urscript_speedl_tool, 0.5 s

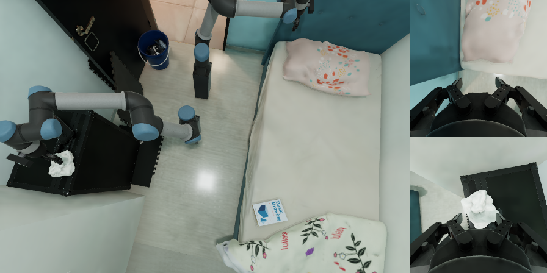R -758 930 106, -8 96 -26, -95 1 32, 85. L 624 1099 1078, 18 98 1, -12 3 -99, 85. Camera 1881, 0 97 23, 100 0 0

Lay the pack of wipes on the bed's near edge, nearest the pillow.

speedl(in_tool([0.019, 0.002, 0.043, -0.02, 0.00, 0.05]), a=5) # right
rq_move(0) # right
speedl(in_tool([0.000, 0.000, 0.000, 0.00, 0.00, 0.00]), a=5) # left
rq_move(0) # left
